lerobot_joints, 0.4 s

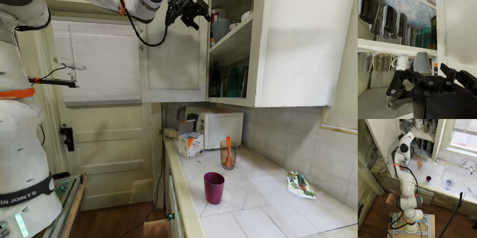R joints 8 -6 -2 -87 -6 147 5, 706 68 733, 90 5 -43, -6 100 -1, 87. Camera 260 -535 384, 44 88 -18, 90 -44 -1
{"j1.pos": 8.4, "j2.pos": -5.8, "j3.pos": -2.1, "j4.pos": -87.4, "j5.pos": -5.8, "j6.pos": 147.2, "j7.pos": 4.6, "grip.pos": 100}

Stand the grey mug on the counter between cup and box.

{"j1.pos": 7.6, "j2.pos": -1.7, "j3.pos": -1.2, "j4.pos": -81.9, "j5.pos": -8.0, "j6.pos": 146.1, "j7.pos": 7.6, "grip.pos": 100}
